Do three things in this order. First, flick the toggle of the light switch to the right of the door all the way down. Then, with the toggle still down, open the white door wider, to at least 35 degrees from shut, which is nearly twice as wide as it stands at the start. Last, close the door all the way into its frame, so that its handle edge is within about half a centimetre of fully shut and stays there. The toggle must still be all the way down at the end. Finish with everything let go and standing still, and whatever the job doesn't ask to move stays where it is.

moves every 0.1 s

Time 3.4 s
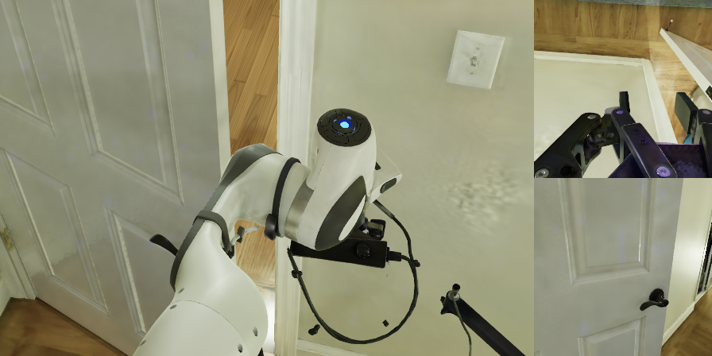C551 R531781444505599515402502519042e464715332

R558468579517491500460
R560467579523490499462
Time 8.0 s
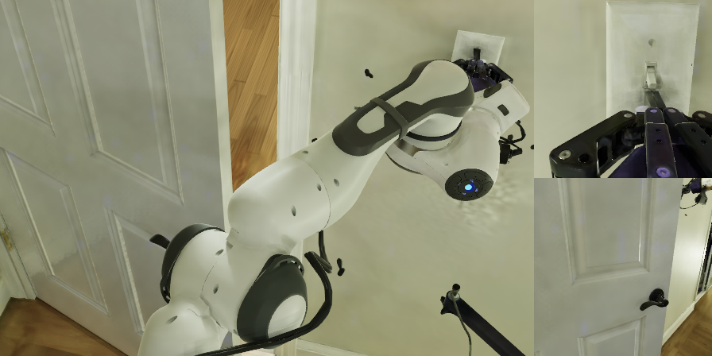C551 R594752528522514596403501522000e488734396

R500510500
R500510499
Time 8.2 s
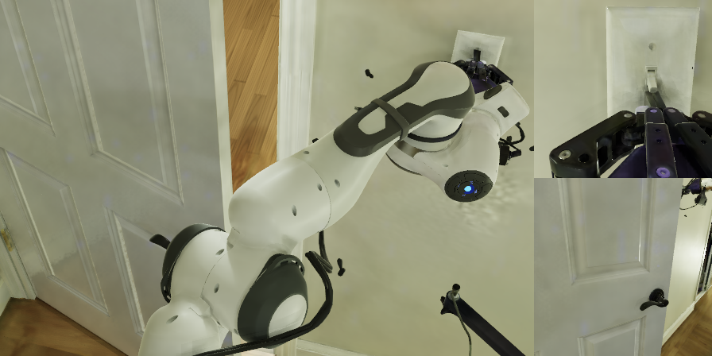C551 R594753528522514597403500523000e489734396

R499512498
R499513497
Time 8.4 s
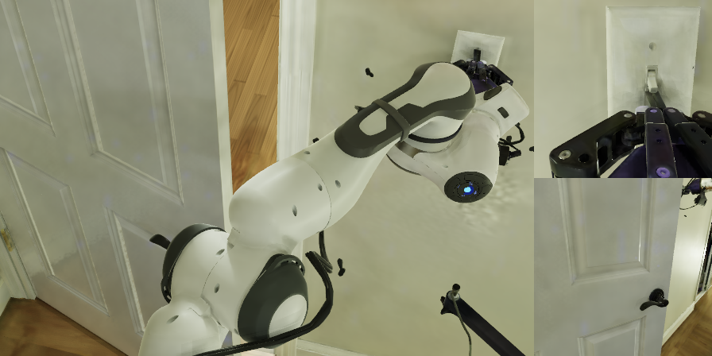C551 R594753528523513597403500523000e489734397

R498513496
R498513496
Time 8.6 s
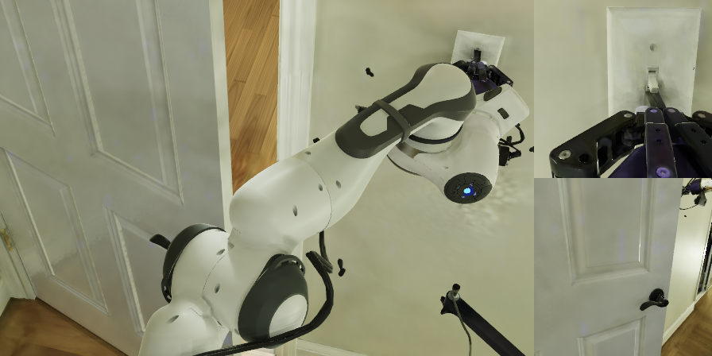C551 R594753528523513597403500523000e489734397

R498512496
R497511496
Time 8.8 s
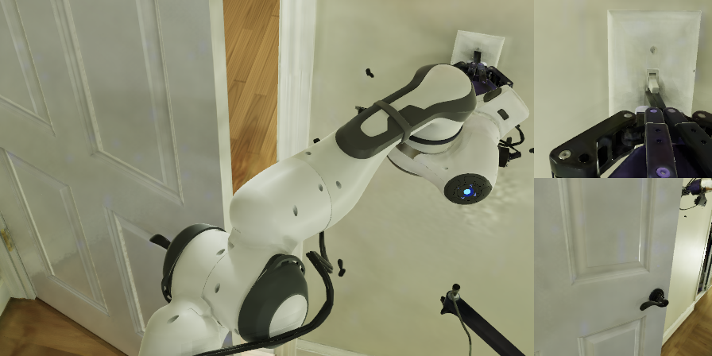C551 R594754528523513597403500523000e489734397

R497510497
R497508497
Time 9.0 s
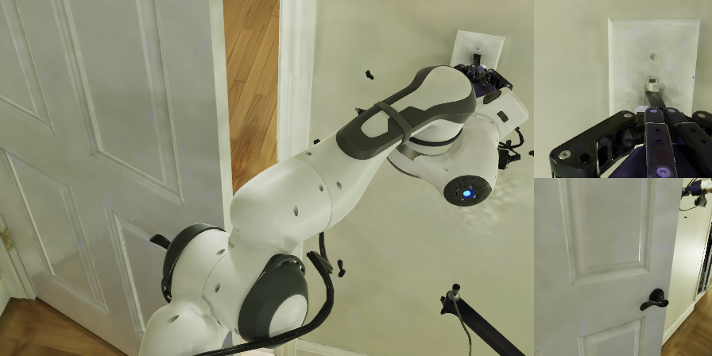C551 R594756528523514596403500523000e489734397

R497504498
R497501498
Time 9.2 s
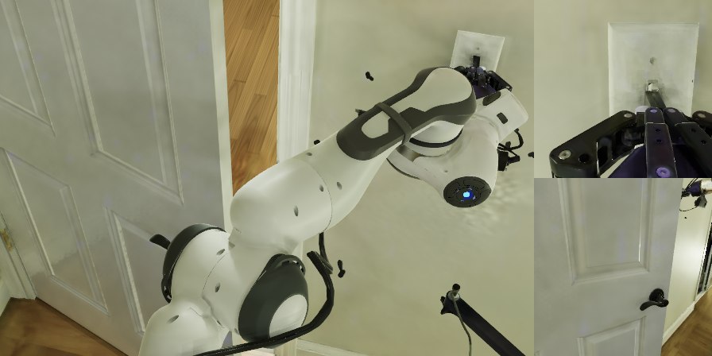C551 R594756527523514596403500523000e489734397

R497501498
R497501498
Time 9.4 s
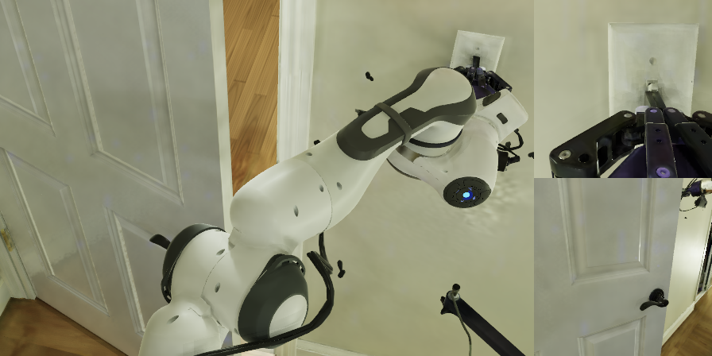C551 R594756527523514596403500523000e489734396

R498500499
R498500499
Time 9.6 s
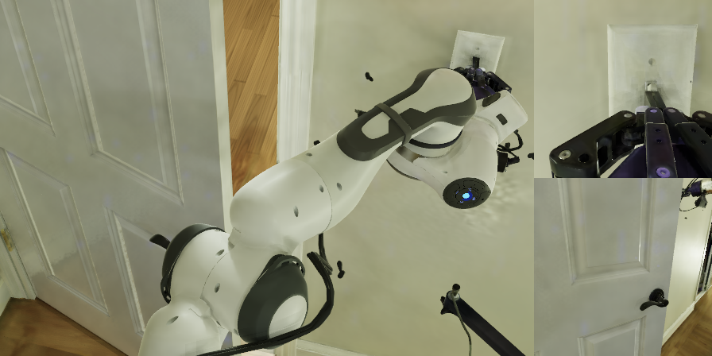C551 R594756527523514596403499523000e489733396

hold
hold
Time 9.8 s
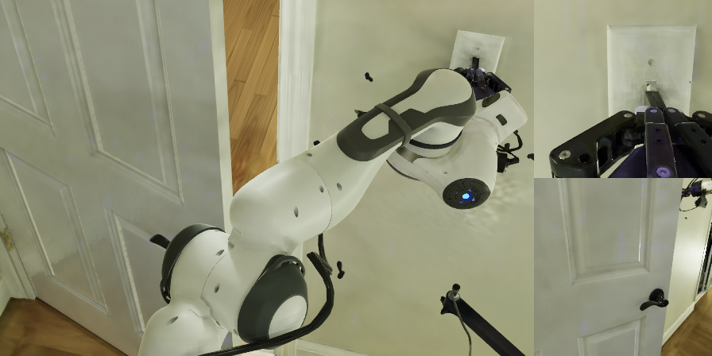C551 R594756527523514596403499523000e489733396

hold
hold
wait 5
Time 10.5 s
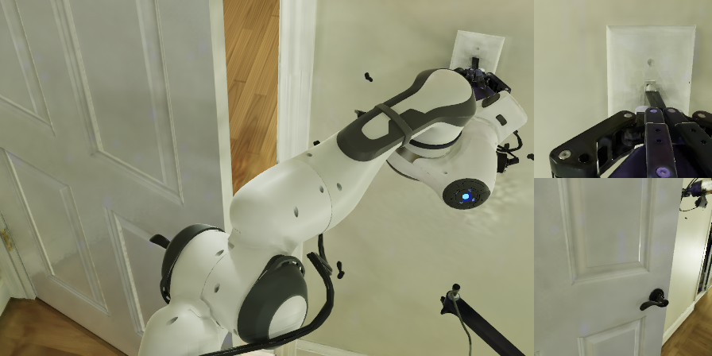C551 R594757527523514596403499523000e488733396

R495500493500500499540
R490501485500500499540
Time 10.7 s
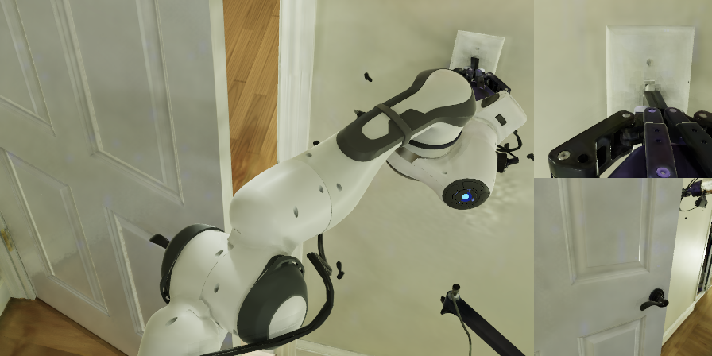C551 R593757527522514596403500522006e488733395

R476506467497500500540
R464510451495500500536
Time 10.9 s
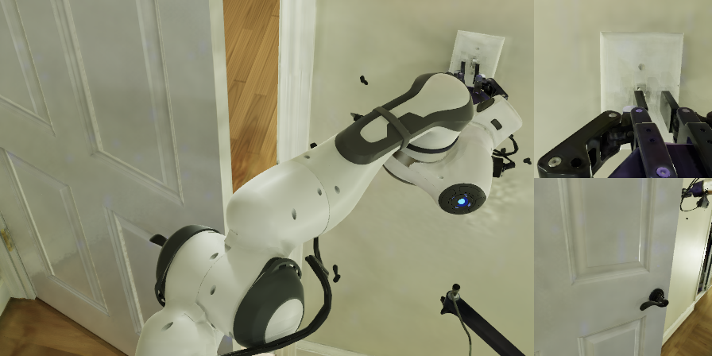C551 R590759524522516596402501522024e486730392

R449516441487498500527
R437520436480497500519
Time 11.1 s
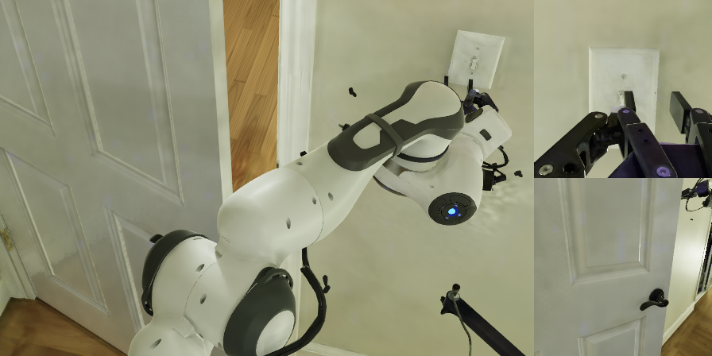C551 R584762517520523595402504520042e483725385

R428524439474495500510
R424527444471495501500
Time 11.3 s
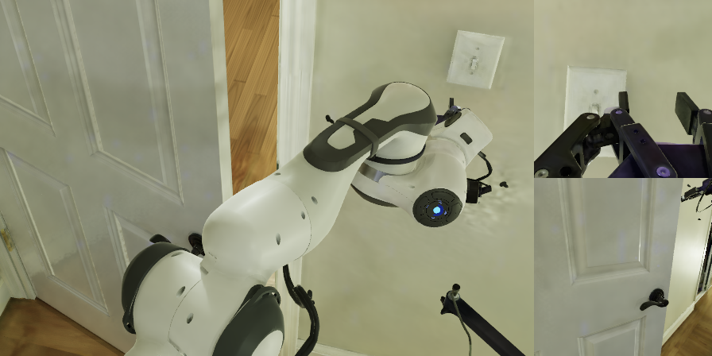C551 R573767509516537591401508515048e479720376

R445518459480497501500
R451518463481498500500
